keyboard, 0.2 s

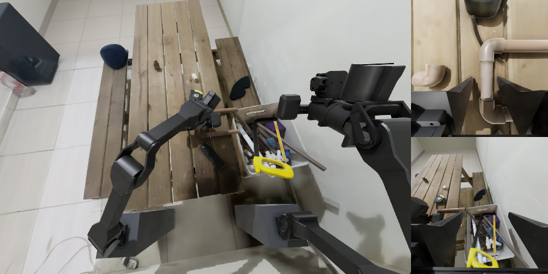R 277 380 282, -2 64 77, 100 0 3, 86. L -36 655 348, -4 94 35, 99 0 12, 46. Camera 935, -1 92 40, 100 1 0

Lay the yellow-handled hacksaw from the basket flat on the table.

L> a3 r24 s1 x1
